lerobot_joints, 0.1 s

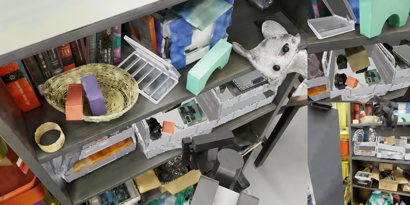R joints -17 144 68 58 -36 -10, 543 -65 307, 90 34 -27, 34 -94 -3, 60. Camera 146 0 1134, 53 6 -85, 11 -99 0
{"j1.pos": -16.7, "j2.pos": 144.5, "j3.pos": 67.5, "j4.pos": 57.8, "j5.pos": -35.7, "j6.pos": -9.6, "grip.pos": 82}

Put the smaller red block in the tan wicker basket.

{"j1.pos": -16.1, "j2.pos": 152.3, "j3.pos": 72.9, "j4.pos": 60.3, "j5.pos": -36.6, "j6.pos": -10.1, "grip.pos": 86}
